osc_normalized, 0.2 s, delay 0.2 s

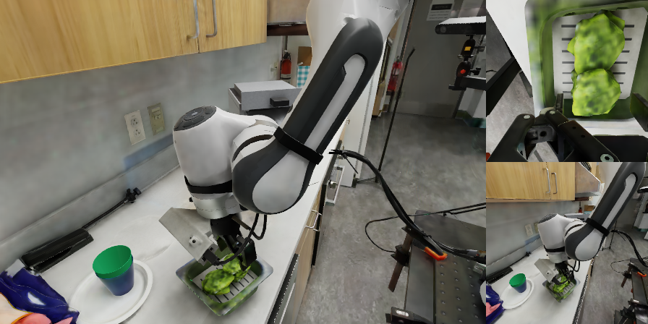R 505 208 92, -4 -16 -99, 98 -20 -1, 73. Camera 241 512 545, 53 -70 -47, -80 -59 -3

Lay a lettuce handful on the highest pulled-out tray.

[-0.002, -0.002, -0.038, 0.000, 0.000, 0.000, -0.64]
